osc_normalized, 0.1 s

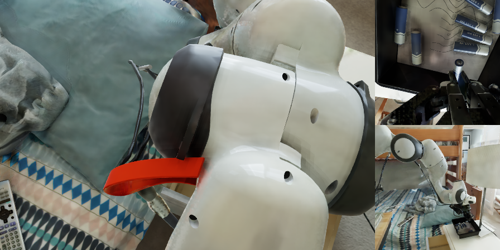R 732 104 218, 29 -6 -95, -10 99 -9, 10. Camera 135 13 1123, 38 15 -91, 36 -93 0

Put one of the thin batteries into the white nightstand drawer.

[-0.001, 0.004, 0.045, 0.000, 0.000, 0.000, 1.00]
